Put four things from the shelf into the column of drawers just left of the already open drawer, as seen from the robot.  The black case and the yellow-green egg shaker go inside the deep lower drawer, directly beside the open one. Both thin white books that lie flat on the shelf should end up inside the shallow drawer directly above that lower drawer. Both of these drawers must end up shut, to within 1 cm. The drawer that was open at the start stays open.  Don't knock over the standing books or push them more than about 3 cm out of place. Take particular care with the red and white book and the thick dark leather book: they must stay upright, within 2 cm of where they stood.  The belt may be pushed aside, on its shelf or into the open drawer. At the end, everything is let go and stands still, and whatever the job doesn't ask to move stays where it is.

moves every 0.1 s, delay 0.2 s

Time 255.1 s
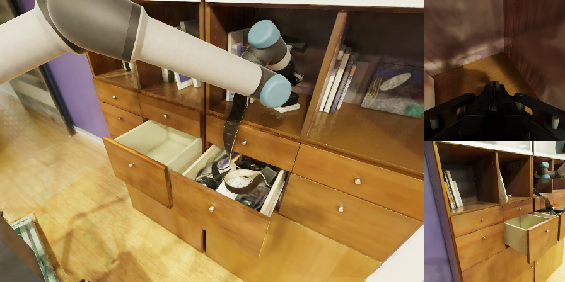C535 R581569444561562550558509419001

R500509508
R498509504
R497509503
R497509503
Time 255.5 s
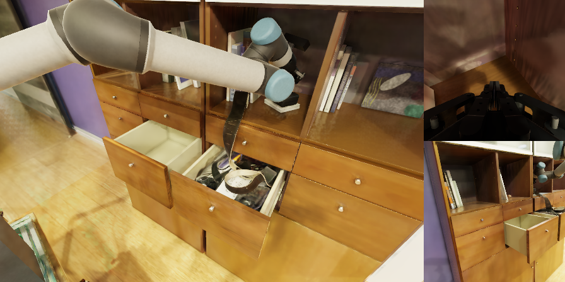C535 R583569448561563548554511417001

R497509503
R498508503
R498506502
R499503501
R499502500
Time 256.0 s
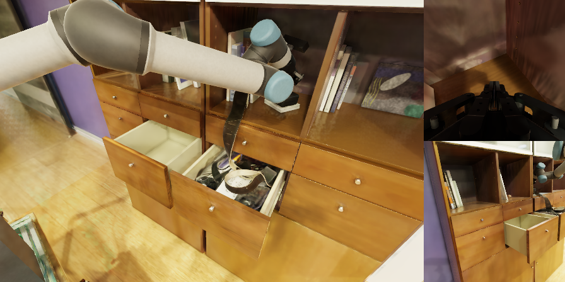C535 R583570449561563548554511417001

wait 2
R500503500
R500507500
R500509500
R500510500
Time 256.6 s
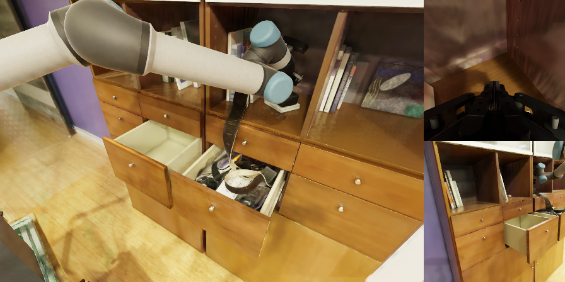C535 R583572449561563548554511417001

R500509500
R500510500
R500506500
R500503500
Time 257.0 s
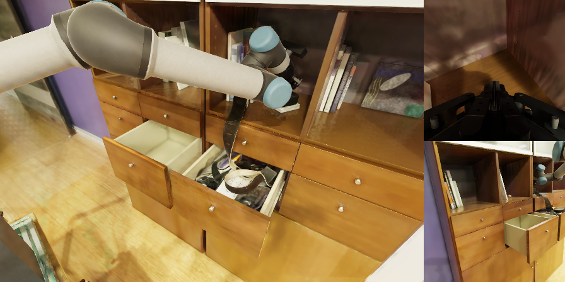C535 R583575449561563548554511417001

R497500498
R494500496
R492498494
R493495493
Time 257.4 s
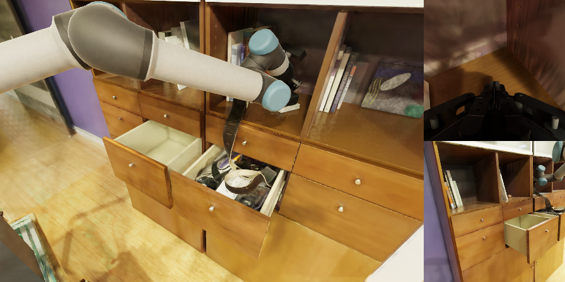C535 R582577448561564548554511417001

R493494492
R493494492
R493494491
R494494491
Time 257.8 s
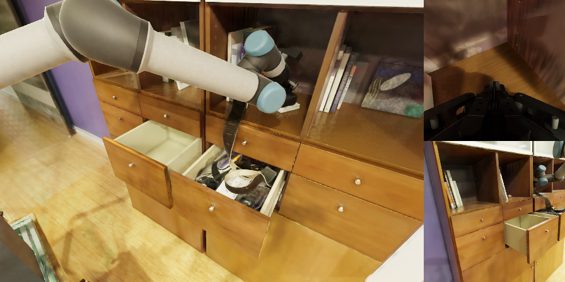C535 R578577447560564548554511417001

R494494491
R494495491
R494495490
R494495490
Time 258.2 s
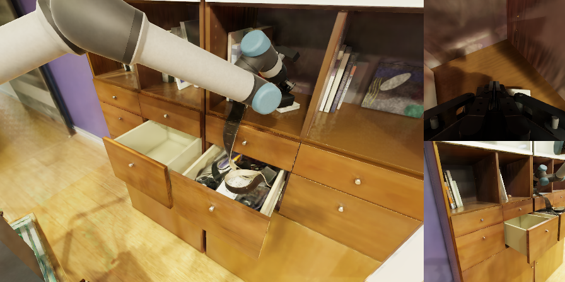C535 R575577445560564548554511417001

R494494490
R494494491
R494494491
R493494491
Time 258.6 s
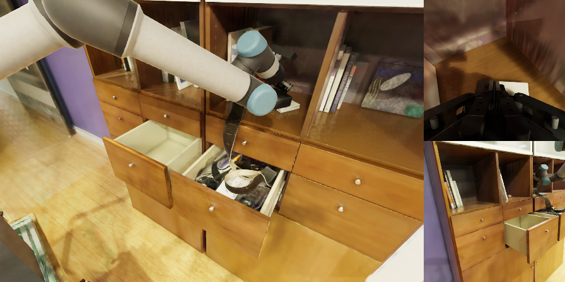C535 R572577442560564548554511417001

R493494490
R494494490
R494494490
R494494490
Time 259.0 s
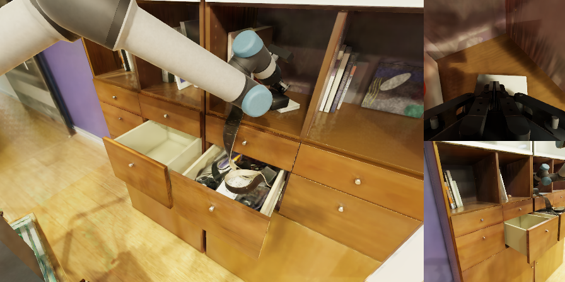C535 R569577440560564548554511417001

R493494490
R494494491
R497493493
R500493496
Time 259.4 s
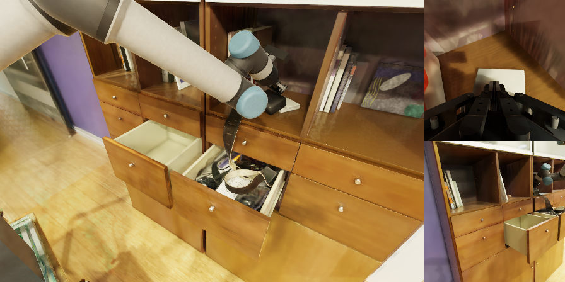C535 R566577438560564548554511417001

R501485495
R499477493
R492469480501500497499
R485467469502500496499
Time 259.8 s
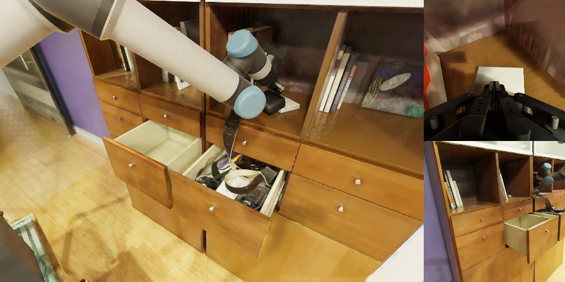C535 R565575437560564548554511417001

R480464459503500494499
R479463457503500494499
R487474471502500496499
R495485486
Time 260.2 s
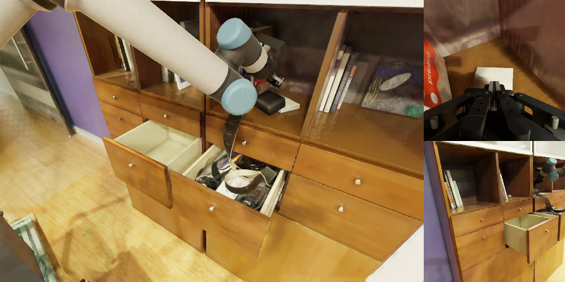C535 R559565427563560549555511417001

R502494498
R501495497
R501495498
R501495498
